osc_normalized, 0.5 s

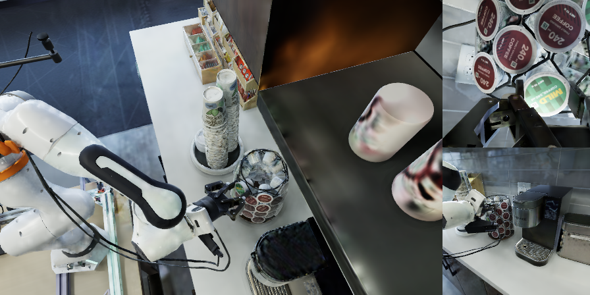R 570 -67 245, 90 35 -27, -41 89 -19, 48. Camera 420 -375 1054, 14 50 -86, 96 -28 -1

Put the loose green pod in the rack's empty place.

[0.001, 0.005, -0.001, 0.006, 0.000, 0.000, -0.36]
